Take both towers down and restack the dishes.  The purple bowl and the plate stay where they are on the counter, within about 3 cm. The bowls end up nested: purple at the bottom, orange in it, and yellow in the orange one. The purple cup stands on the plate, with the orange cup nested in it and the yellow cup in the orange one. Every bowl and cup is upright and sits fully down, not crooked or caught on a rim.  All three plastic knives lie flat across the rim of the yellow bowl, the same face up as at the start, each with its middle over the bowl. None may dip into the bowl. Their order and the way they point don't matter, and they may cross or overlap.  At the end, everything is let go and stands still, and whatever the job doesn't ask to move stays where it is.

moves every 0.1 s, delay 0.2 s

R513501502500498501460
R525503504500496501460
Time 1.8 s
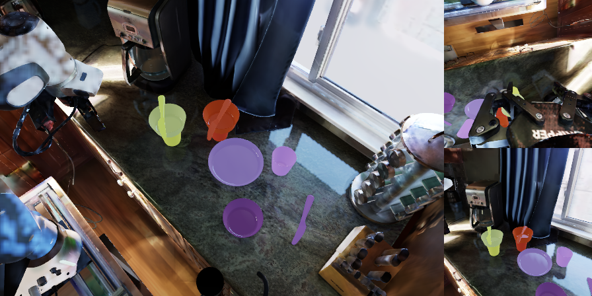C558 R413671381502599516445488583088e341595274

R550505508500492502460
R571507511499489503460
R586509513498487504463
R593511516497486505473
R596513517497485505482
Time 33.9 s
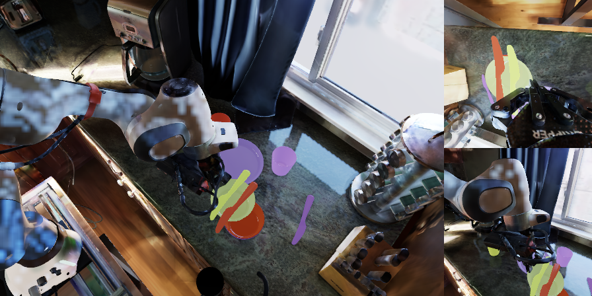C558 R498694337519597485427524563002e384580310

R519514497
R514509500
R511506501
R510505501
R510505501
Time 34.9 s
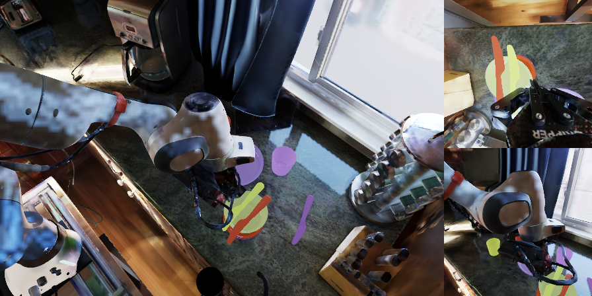C558 R506700332518597483430525567002e393581314

R499498500
R498498499
R498499499
R498499499
R498499500
R498499500
R498499500
R498499500
R498499500
R498499500
R498499500
R498499500
R498499500
R497500500
R497500499
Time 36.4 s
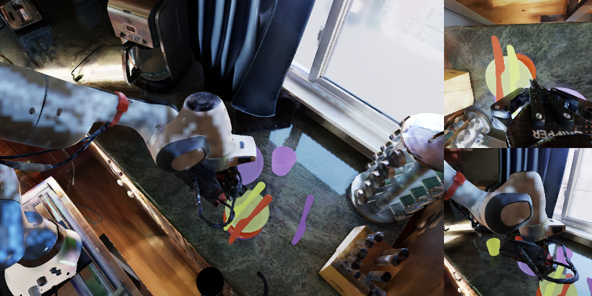C558 R507700333518597483429525566002e394582314

R497501499
R498501499
hold
hold
hold
hold
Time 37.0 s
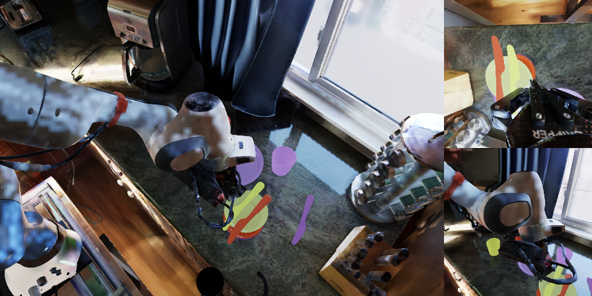C558 R506700333518597483429525566002e394582314

R502511501
R503522503
R504532503
R506540504
R507537504
R507530502
R508520501
R507512501
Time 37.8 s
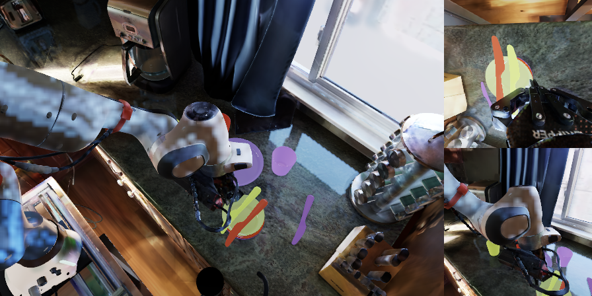C558 R504710333517597483429524566002e398583316

R507507500
R506506500
R506506500
R506506500
R506505500501500499520
R506505500501500499520
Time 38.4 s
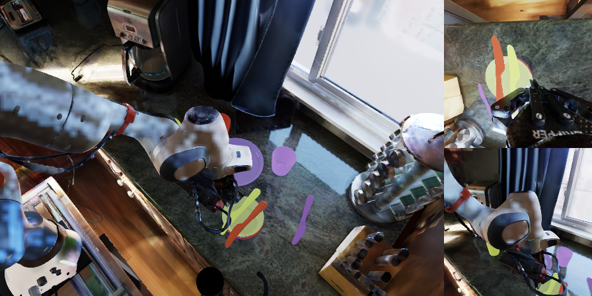C558 R504712334517597483429524566002e400583317

R505505500501500499518
R504505500501500500509
R502504500
R502502500
hold
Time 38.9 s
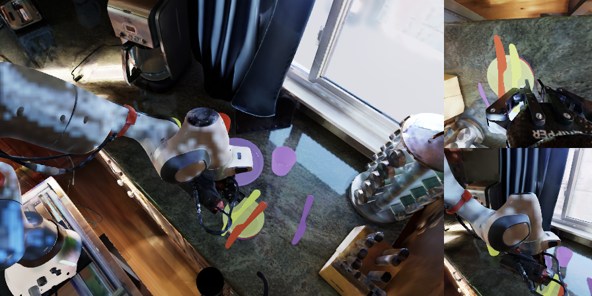C558 R506713334518597483429525567022e400584317

hold
R501498501
R501498501
hold
R501487504
R502474507
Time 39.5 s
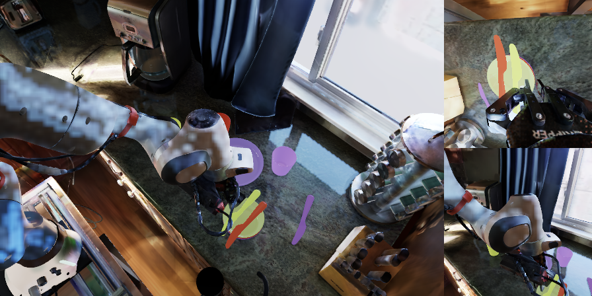C558 R506713333518597484430524567022e401584317

R516461520501504502540
R526451533503508504540
R542457547506514506540
R554469555508518508540
R564487559508521509540
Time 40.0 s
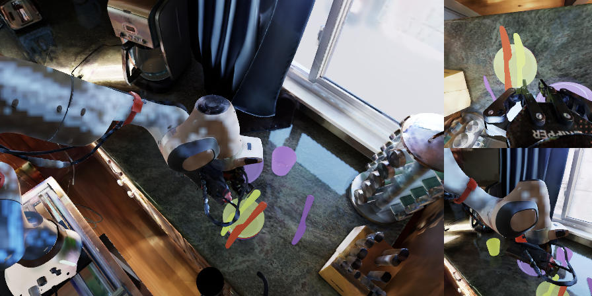C558 R512703339517598486433522571037e402585318

R571501560507523510538
R574511560507525510529
R574514560508526511520
R563517549505519508511
R552519538502512506500
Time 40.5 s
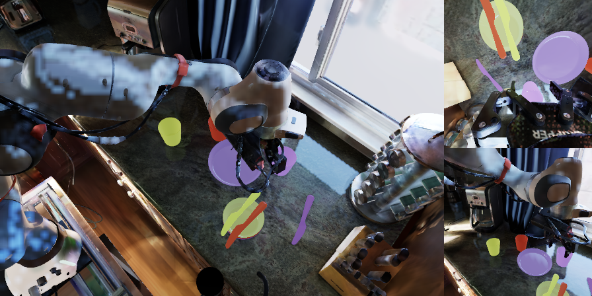C558 R534694359506600497453505588081e418595327

R533515524500506504500
R518510514499504503500
R507504507499503502500
R501500504499503502500
R498499502499503503500
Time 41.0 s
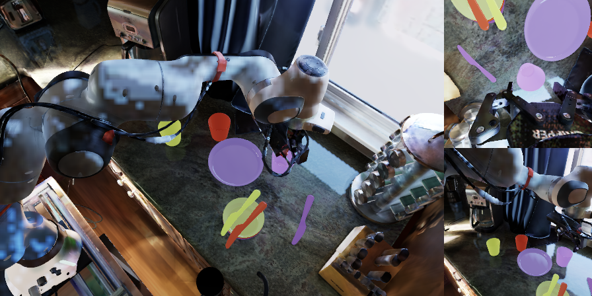C558 R549700370502600501463500593088e435612334

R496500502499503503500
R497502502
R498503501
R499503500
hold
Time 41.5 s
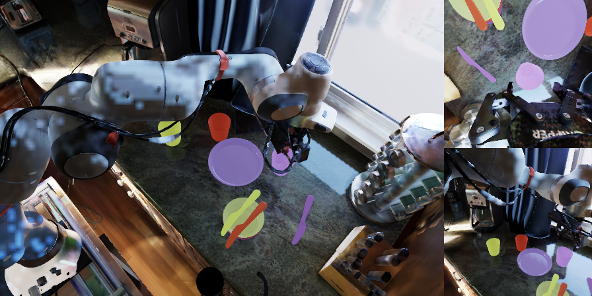C558 R549699371500600500465500594088e436614334

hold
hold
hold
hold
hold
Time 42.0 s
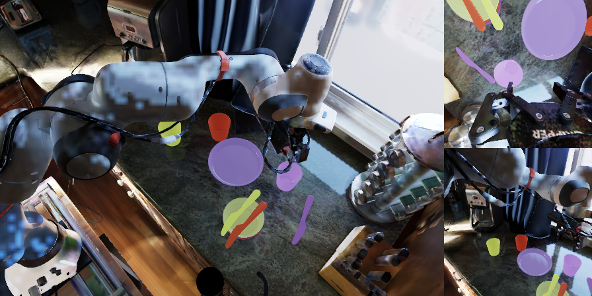C558 R549700371499600500466500594088e437614334

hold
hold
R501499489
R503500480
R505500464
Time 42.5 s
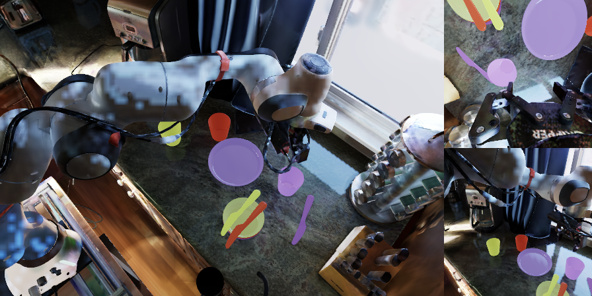C558 R549700371500600500466500594088e437614334

R506501451
R505501452
R502501458
R498499475
R495498489
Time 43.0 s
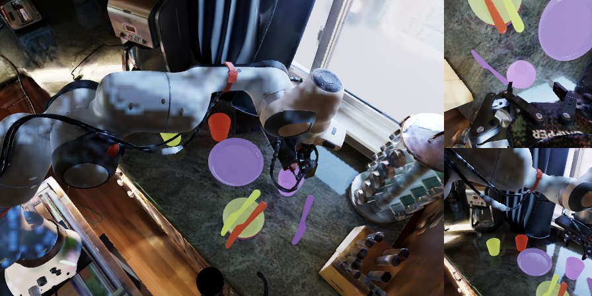C558 R553701357499600499467500595088e438614330

R493498498501497499500
R493498500
R493498500
R495499500
R496501500
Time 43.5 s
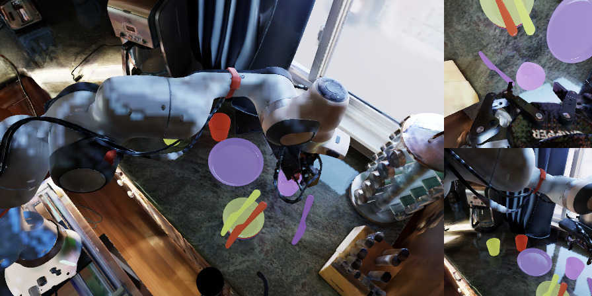C558 R553700353499600499466500594088e438613328

R497502499
R499503499
R500502500
hold
R502500501
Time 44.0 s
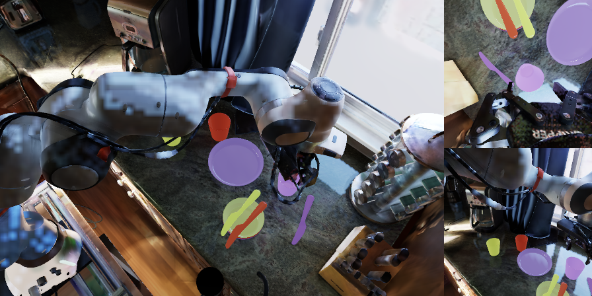C558 R552700352500600500465500594088e436611328

R502499501
R502499501
R502499501
R502499501
R502499501
R502499501
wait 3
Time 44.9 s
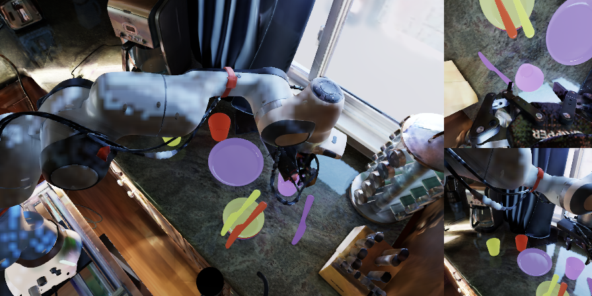C558 R552700353500600500465500594088e436611328

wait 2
R500502500
R500502500
R501513499
R503523499
R503532499
R504538499
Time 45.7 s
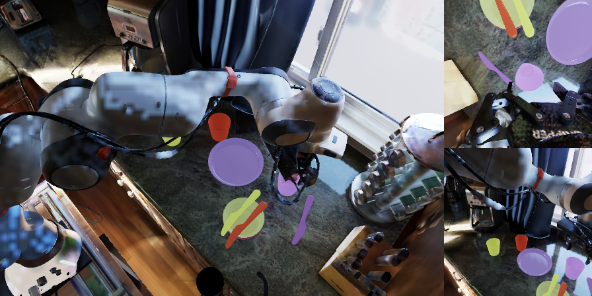C558 R552701353500600500465500594088e437612328

R503532499
R501525499
R499514499
R498507499
R498503499
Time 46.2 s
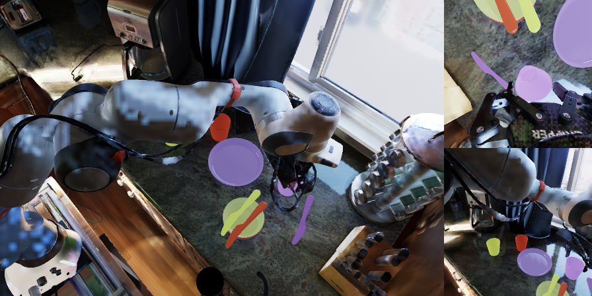C558 R553712352499600499465500594088e439616329

R497502499
R497502499
R497502499
R497502499501500499460
R497501499501500499460
R496501499501500499460
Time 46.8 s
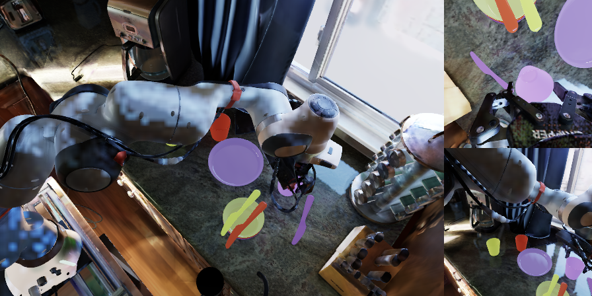C558 R553713352499600499465500594087e439616329

R496499499501500500460
R496499499500500500460
R497499499500500500460
R498499500
hold
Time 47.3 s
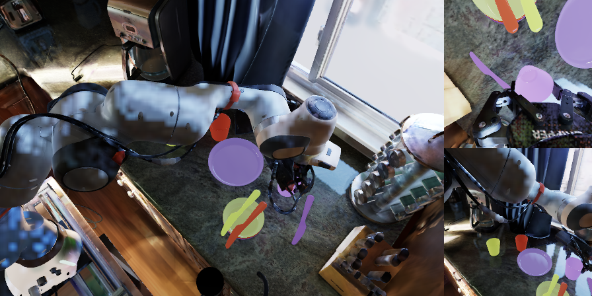C558 R552713352500600500465500594077e439615329

hold
hold
R500488502
R499477502
R487461508
R474448514499499501490
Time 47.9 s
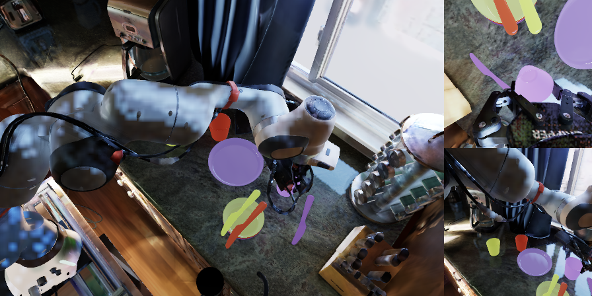C558 R552712352500600500465500594077e437613329

R452455524499497502490
R436467531498496502490
R425487533498495502490
R422501533497495501490
R425511530497496500490
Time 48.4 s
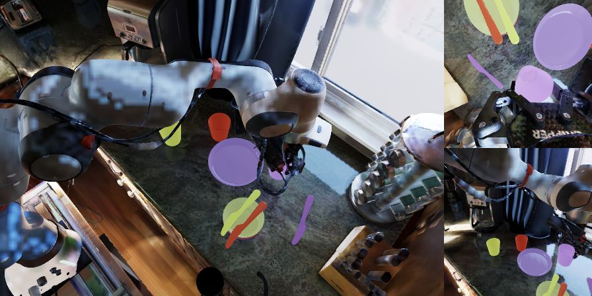C558 R539698364500600503460498592077e427602329

R429516527497496499490
R445517518497498499490
R461516510
R481509501498501498490
R495503496498502498490
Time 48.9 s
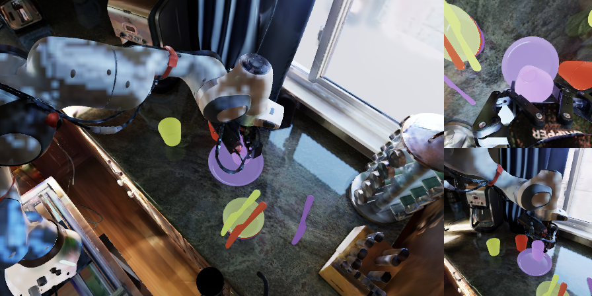C558 R515704376498600502453498588077e415593330

R503497495498503497490
R506495496498503497490
R507494496498502498490
R507495497498502498490
R506496498
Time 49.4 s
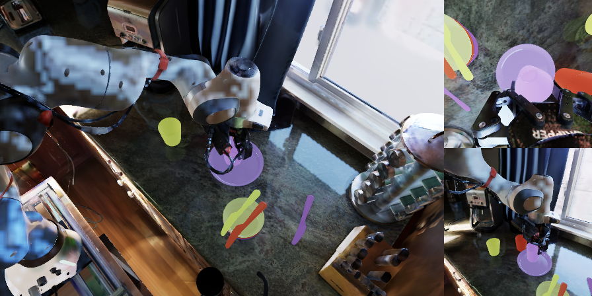C558 R510706377498600501453498588077e412591329

R505497498
R504498499
R504499500
R504500500
R503500500
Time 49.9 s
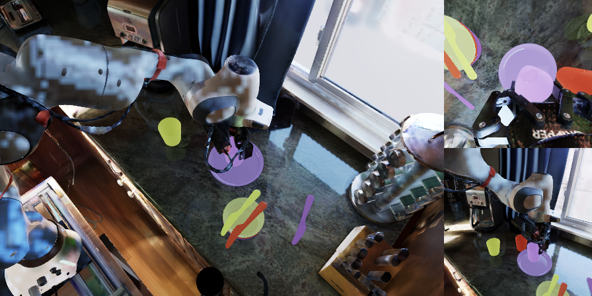C558 R511705376500600500455500589077e412591329

R502501500
R501502501
R501502501
R501502501
R501502501
R500502501
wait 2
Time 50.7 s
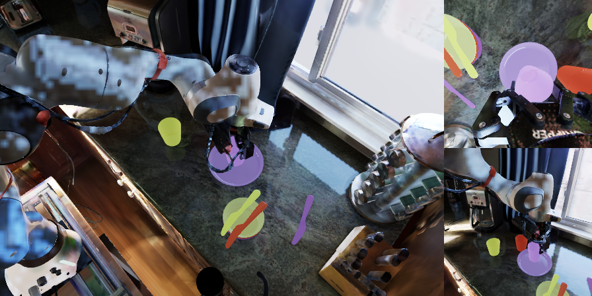C558 R512705376500600500455500589077e412591329

hold
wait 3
R501510500
R504521501
R503524501
R504523502
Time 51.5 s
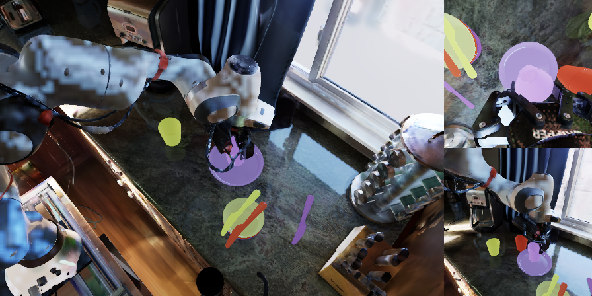C558 R512706376500600499455500589077e413592330

R504516502
R504508502
R503503502
R503501502
R502501502502500498514
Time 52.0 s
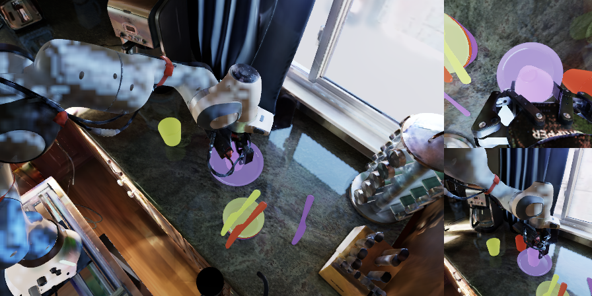C558 R512712376498600498455501589077e416594331

R502501502502500498512
R502501502502500498512
R501502501502500499507
R499502500
R498502499
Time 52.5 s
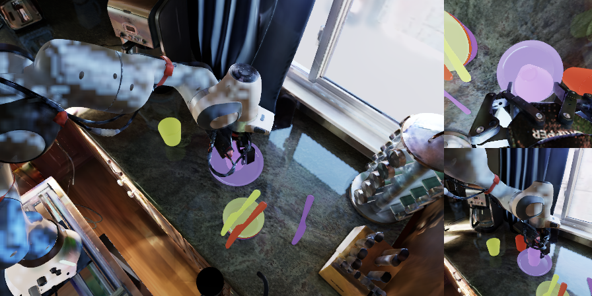C558 R513712376500600499455501589088e416594331

R497502500
R498501500
hold
hold
hold
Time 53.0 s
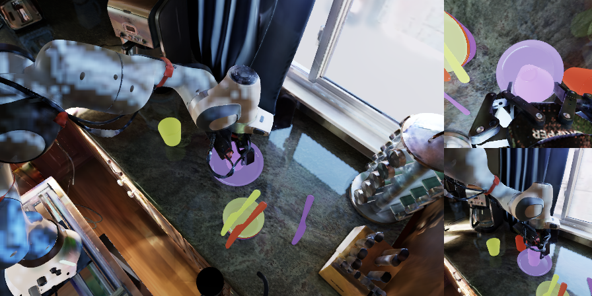C558 R512713376500600500455500589088e416594331

R499488501
R498478502
R492464514500498500500
R485452526500496500500
R475456544499491501500
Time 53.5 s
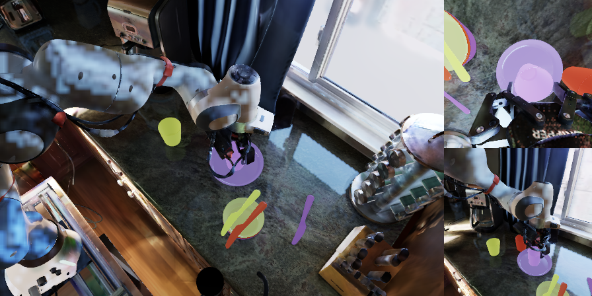C558 R513711376500600501455500589088e415593331

R468464556498488501500
R465479561497486501500
R467490559497485501500
R476501544496489501500
R485508530496494501500
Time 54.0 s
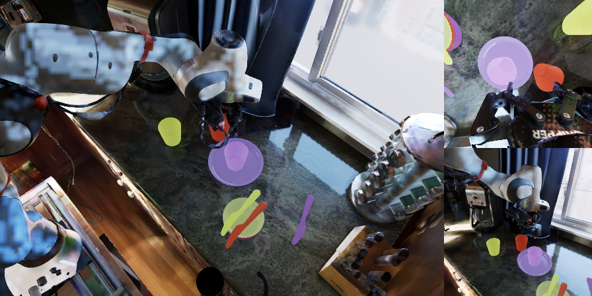C558 R504699395501600504443498582088e409590332

R496509514495498501500
R503507505496500500500
R506503501496501500500
R506500501496501499500
R505499500496501499500
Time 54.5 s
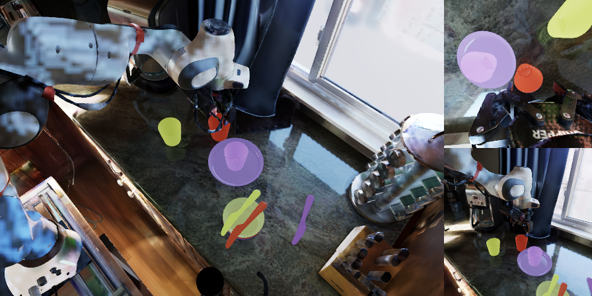C558 R497701405499600503437497578088e409591335

R505499500496501499500
R503500501497501500500
R501501502
hold
hold
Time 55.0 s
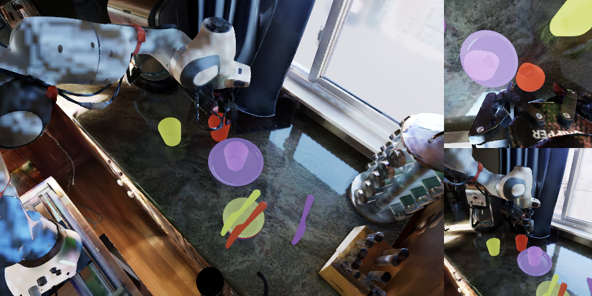C558 R499700405500600501437500578088e409592336

hold
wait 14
R500509499
R500519499
R500528500
R502536501
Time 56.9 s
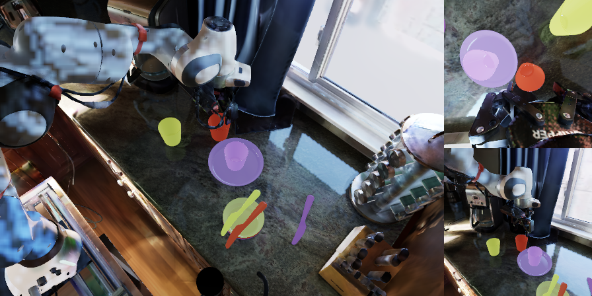C558 R498702405499600500438500578088e410593337

R504533502
R504528502
R504518502
R504511502
R504507502
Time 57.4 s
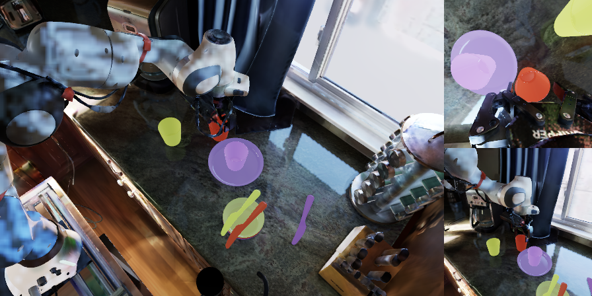C558 R497710404498600499438500578088e412595338

R503505502
R503505501
R503505501
R503505501501500498460
R504505502501500498460
R503504501501500499460
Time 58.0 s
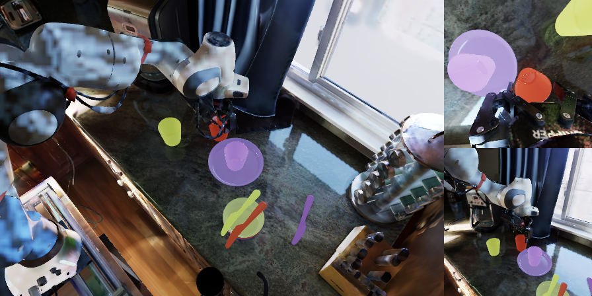C558 R497712404499600499438500578087e413595338

R502503501501500499460
R501503500500500500460
R501503499500500500460
R500503499
R500503499
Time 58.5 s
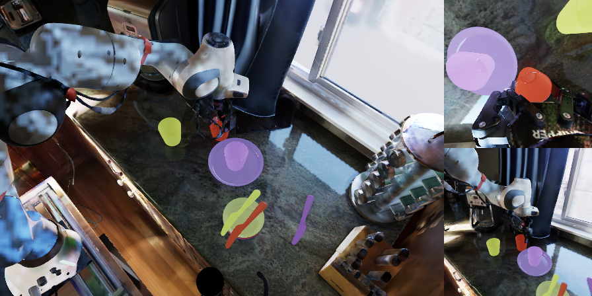C558 R498712405500600500438500578076e412595338

R500503499
R500503499
R500490499
R500477499
R501452498
R501427497
R503409488
R505402478499501501490
R513421457499506501490
R521444439499511502490
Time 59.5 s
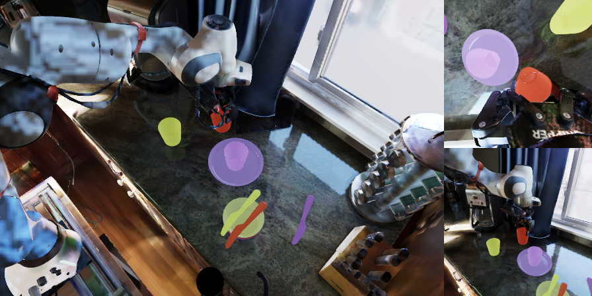C558 R500696405501600501438500579076e409592335

R525477429499515502490
R527501427499516503490
R516519446500511503490
R507526466501506503490
R501519489502502502490
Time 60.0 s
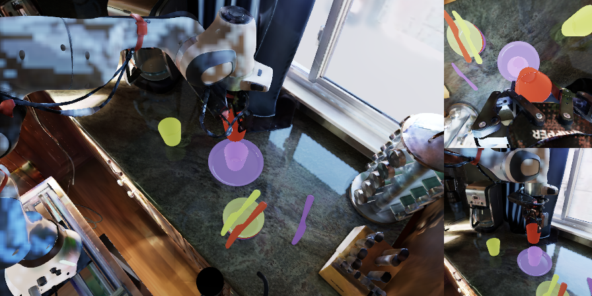C558 R510681381502600499452502588076e406588327

R498509501
R497499506
R498494507
R498493507
R498493505
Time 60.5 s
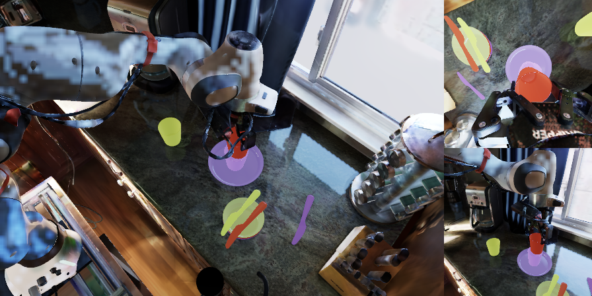C558 R512689374500600498456502590076e407588326

R499493503
R499494501
R499496500
R499499499
hold
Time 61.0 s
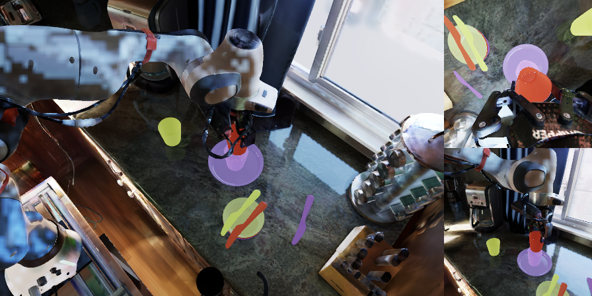C558 R512687376500600501455500589076e407588326

R499501499
R498501499
hold
hold
hold
